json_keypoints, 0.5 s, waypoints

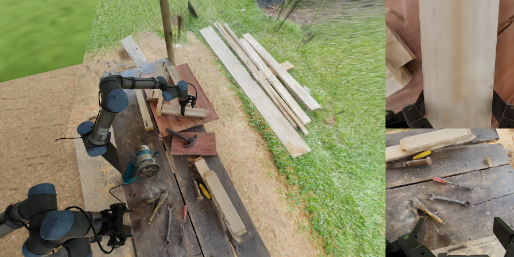R 377 -367 431, 46 -1 -89, 1 -100 2, 87. L 700 465 54, -2 -1 -100, -28 -96 1, 79. Camera 621 -463 1279, 9 52 -85, 99 -17 0
{"right": {"points": [321.7, -365.2, 537.2, 376.5, -313.0, 429.7, 377.2, -420.3, 431.5]}, "left": {"points": [701.6, 466.1, 173.9, 685.9, 417.1, 54.6, 713.6, 512.5, 53.2]}}

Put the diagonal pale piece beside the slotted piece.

{"left": {"points": [684.3, 469.5, 297.2, 672.4, 441.9, 177.4, 695.1, 496.5, 177.1]}}
